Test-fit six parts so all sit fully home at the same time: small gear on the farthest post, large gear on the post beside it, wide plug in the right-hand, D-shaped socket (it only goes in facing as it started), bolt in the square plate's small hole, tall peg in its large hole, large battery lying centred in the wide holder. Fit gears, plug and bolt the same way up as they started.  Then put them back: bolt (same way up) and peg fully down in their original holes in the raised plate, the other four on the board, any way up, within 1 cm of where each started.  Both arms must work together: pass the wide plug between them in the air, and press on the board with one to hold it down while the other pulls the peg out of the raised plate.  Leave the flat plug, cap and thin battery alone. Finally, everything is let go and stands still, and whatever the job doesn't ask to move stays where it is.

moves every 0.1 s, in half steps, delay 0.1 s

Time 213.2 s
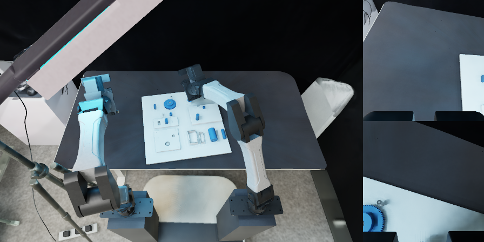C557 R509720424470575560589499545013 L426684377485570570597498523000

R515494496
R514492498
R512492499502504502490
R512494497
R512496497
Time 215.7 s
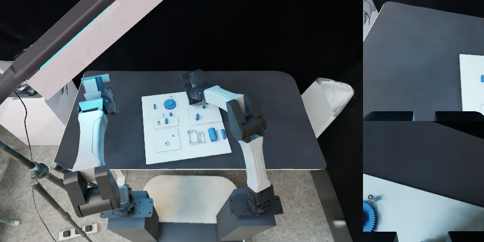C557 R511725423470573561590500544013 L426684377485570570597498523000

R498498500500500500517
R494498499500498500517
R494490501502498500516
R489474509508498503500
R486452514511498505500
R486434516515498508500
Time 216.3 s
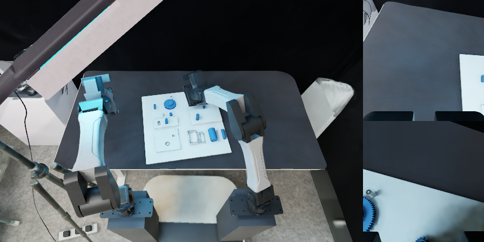C557 R511726422471575560590500544029 L426684377485570570597498523000

R483408522519498510519
R479388528523498511519
R481410522517498508508
R484434518511498505500
R466438516511496505500
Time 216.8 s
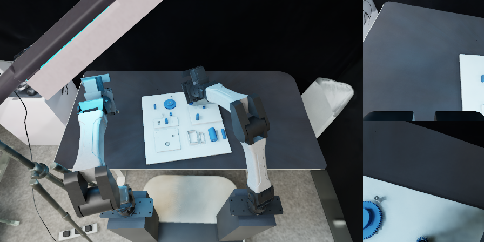C557 R512719422470573562590500544047 L426684377485570570597498523000

R447430520513492506500
R419424520515488508500
R394432511513484508500
R379454500509480505500
R386488490502480502500
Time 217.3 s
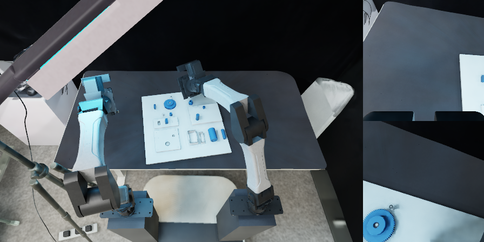C557 R505710422467571562588500547047 L426684377485570570597498523000

R405512487496484500500
R423518489496488500500
R436508496500490502500
R448506498500492502500
R458508497500494500500
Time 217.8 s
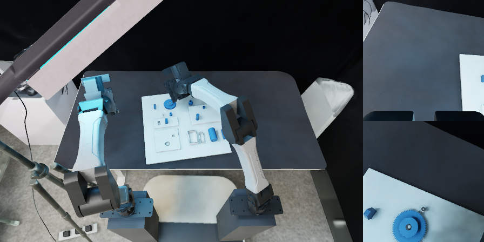C557 R493712418465575555584500554047 L426684377485570570597498523000

R464514498498494500500
R464516496498494500500
R464514498498494502500
R464510498500492502500
R462508499500492502500
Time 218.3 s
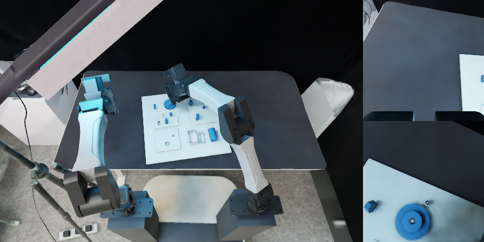C557 R493716416467579551583499555047 L426684377485570570597498523000

R462508499500492502500
R460506501502492504500
R461502503503492504500
R461498503503492504500
R461498503503492504500
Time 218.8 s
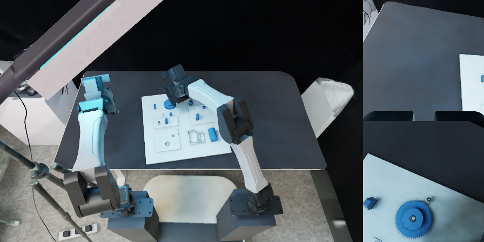C557 R493717415468581549583499555047 L426684377485570570597498523000

R461498505505492507500
R461498505505492507500
R469498502503494504500
R480498502
R490498503
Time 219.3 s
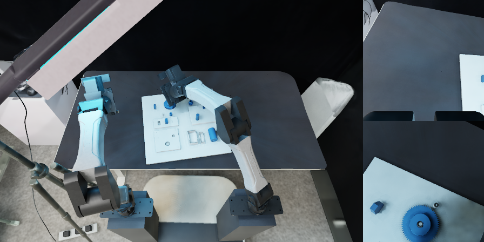C557 R489717415466580550582500557047 L426684377485570570597498523000

R498498504
hold
hold
hold
R492498517502500502500
R482498532504500502500
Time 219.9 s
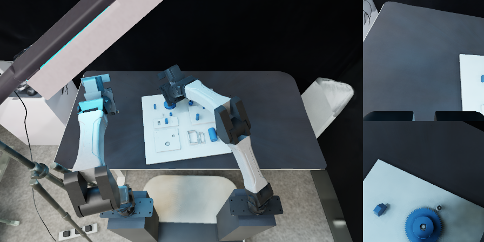C557 R487717416464579550582500558047 L426684377485570570597498523000

R482506534
R487516527
R496516514
R503522504
R506522501496502498500
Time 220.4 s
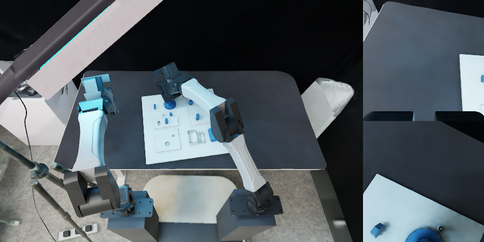C557 R483718421463577552581500558047 L426684377485570570597498523000

R506522499495502495500
R506528499495502495500
R508528499
R506520499
R506518499
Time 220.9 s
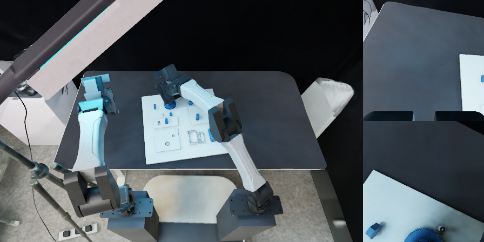C557 R483722422464578551581500558047 L426684377485570570597498523000

R508524497
R511526495
R513528492495502495500
R513528490493502495500
R513528490493502495500
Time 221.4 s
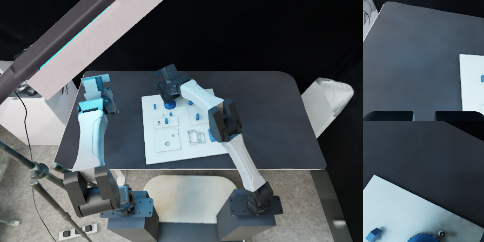C557 R482721423463577552581500558047 L426684377485570570597498523000

R513528490493502495500
R513526490495502495500
R513524490495500495500
R509514493
hold
hold
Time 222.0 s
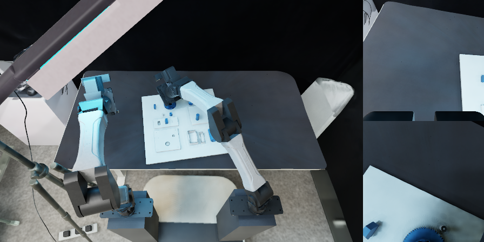C557 R483725421464579550581500558047 L426684377485570570597498523000

hold
R502496500
R500494502
R500492502
R498492502
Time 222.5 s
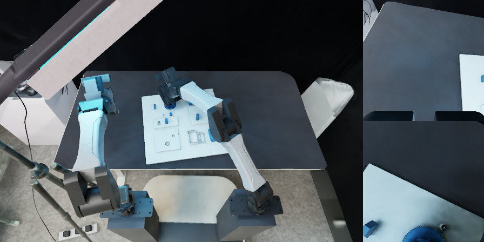C557 R484726421465579549581500558047 L426684377485570570597498523000

R498492502
R498492502
R500492502
R502492504
R503494504
R502494504
R500494502
R502494502
R502494502
R502494502
R502494502
R502494502
R502494502
R502494502
R502496502
R502494502
R502494502
R500496502
R500496500
R498496500
R498496500
R498496500500500500460
R496498500500500500460
R496492500502500500467
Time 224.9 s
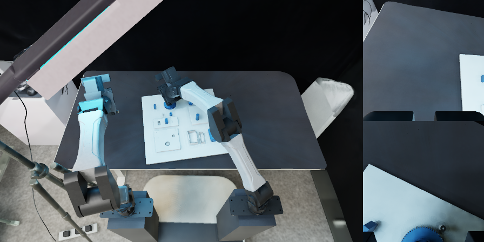C557 R484726421464579549581500559033 L426684377485570570597498523000

R496486500502500502471
R496480500504500502471
R496474500504500502471
R496468498
R496466498504500502490
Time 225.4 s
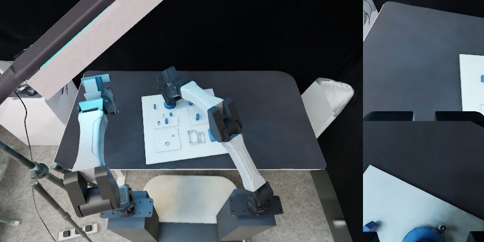C557 R484725421464579550581500559030 L426684377485570570597498523000

R496466498506500503490
R496464500506500503490
R491444505507500505490
R486428512511500507490
R484416514513500510490
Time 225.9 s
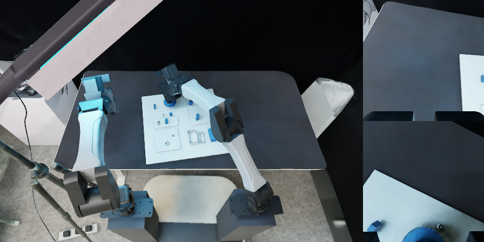C557 R484720421463578551581500559030 L426684377485570570597498523000

R484408516513500510490
R492434501506500503490
R498462496500500500490
R501486492
R499494494
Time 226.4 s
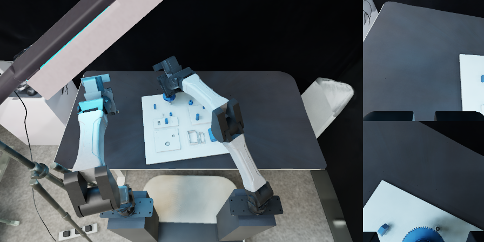C557 R484710422462577552581500559030 L426684377485570570597498523000

R521482509502504500490 L522500505502502500530
R546470522502510500490 L541500509504502500530
R571474529500514500490 L557500511506500501523
R586478535500516500490 L561502509
R591484529498516500490 L558504505504494500500
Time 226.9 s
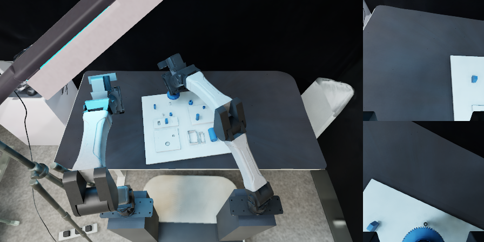C557 R491708424465577553584500555030 L433684380487568572598498519031

R559494515498510500490 L534502502504492500500
R553502512498508500490 L538504503504492500500
R557506515498508500490 L552504506506494501500
R566506518498510500490 L571504511506496501500
R579514528500512500490 L575508511506494501500
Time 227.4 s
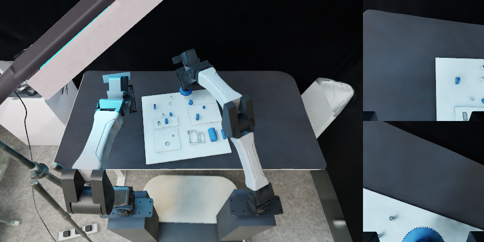C557 R504708429470578555588500547030 L444683382488566574598498518030

R581522530500514500490 L573512513506492501500
R572530523498512498490 L569514516504492500500
R547542512498510498490 L567524516504492500500
R527552507498508500490 L568526520506492501500
R518558500496508500490 L568528518508492501500
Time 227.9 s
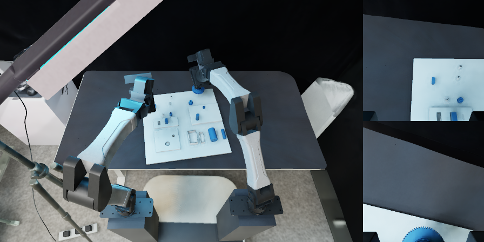C557 R520713435476578558593500538030 L461685384490563577599497515030

R512552497496508500490 L559546515506492503500
R510550497496508500490 L551560512506492503500
R509550495496506500490 L543574507503492504500
R507542495496506498490 L532588500502494504500
R509536493494506497490 L524594499502494504500
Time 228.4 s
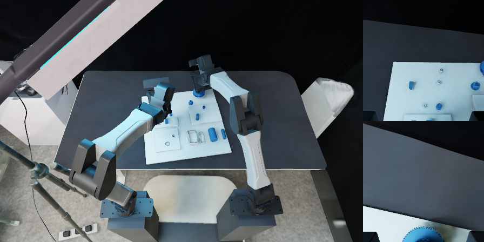C557 R521720436476577559593501537030 L476691389491557581599496515030

R506528497496506498490 L517592496499496506500
R506528497496506498490 L509586493497496508500
R506530497494506497490 L503574492499498506500
R507532495494504497490 L501562494
R506532497494504497490 L499554492497498506500
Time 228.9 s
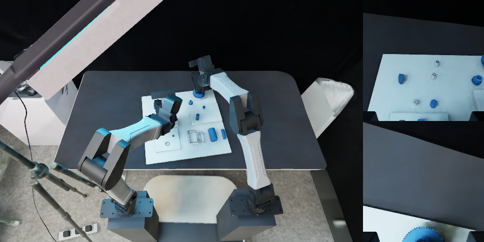C557 R521721436477577559593501536030 L481707390490554584599495515030

R507532495494504497490 L499544490497498506500
R507534495494504497490 L499538490
R507534495494504497490 L499534492
R507536495494504497490 L497536492
R506534497494504497490 L497536490498500504500
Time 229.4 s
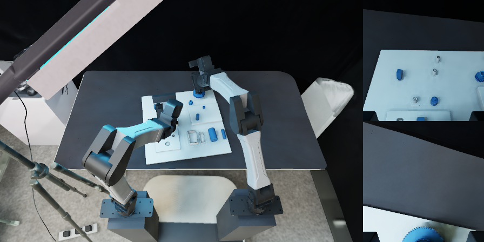C557 R521721436477577559593501536030 L481711390489553584599496515030

R506534497494504497490 L497538490
R504532497496504498490 L497536490
R504532497 L497532490497500506500
R505532495494502497490 L497524490
R505528495494502497490 L497520490497500506500
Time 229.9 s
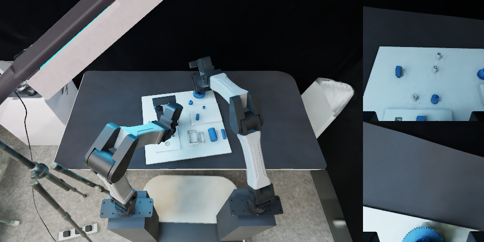C557 R521722436478577559594500535030 L481715390489552585599496515030

R504526497 L497518492495500505500
R502520496 L497518492495500505500
R502512498 L497518492
L499514492
L499508494
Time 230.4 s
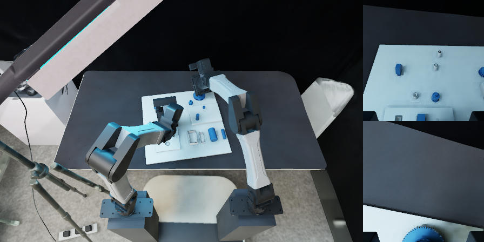C557 R522725435479579558594500534030 L481716390489553584599497515030

L498506496
L496504498
L498504498
hold
hold
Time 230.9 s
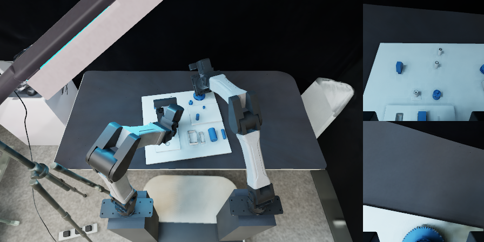C557 R522725435479579558594500534030 L481717389488553584599498515030

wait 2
R498498500500500500519 L497500506
R494498499500500500519 L493504509
R494496501502500500518 L492504513
R496496502 L494502515
R494488503 L496502518
R494480503504498502500 L496502520
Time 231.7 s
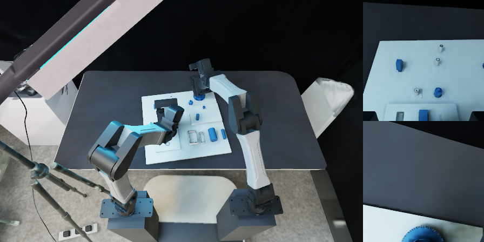C557 R522726435479579557594500534047 L480719389487554583599500515030

R493460505508498503500 L498508516
R491442509511498505500 L498510514
R488422515515498506500 L499514510
R487400523519498506500 L497518508
R488388515519490508500 L495520505
